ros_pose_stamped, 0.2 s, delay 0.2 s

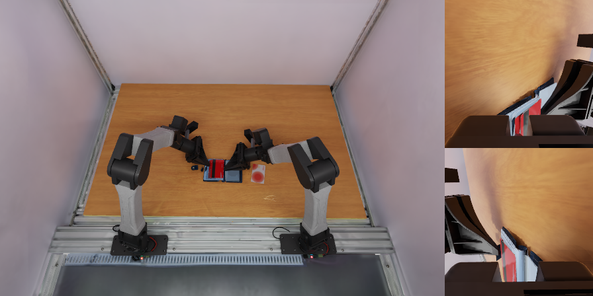R 297 -17 20, 5 87 -48, -4 -48 -88, 9. L 315 66 25, -4 -76 -65, -4 -65 76, 0. Camera -141 14 947, 50 -1 -86, -1 -100 1
right_pose: {position: {x: 0.2974, y: -0.0166, z: 0.0201}, orientation: {x: -0.860, y: 0.030, z: -0.013, w: 0.509}}
right_gripper: {position: 0.0085}
left_pose: {position: {x: 0.3150, y: 0.0665, z: 0.0249}, orientation: {x: 0.908, y: -0.025, z: -0.009, w: 0.417}}
left_gripper: {position: 0.0000}

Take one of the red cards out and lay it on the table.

right_pose: {position: {x: 0.2916, y: -0.0198, z: 0.0224}, orientation: {x: -0.856, y: 0.030, z: -0.004, w: 0.516}}
right_gripper: {position: 0.0098}
left_pose: {position: {x: 0.3058, y: 0.0797, z: 0.0000}, orientation: {x: 0.925, y: -0.021, z: -0.017, w: 0.379}}
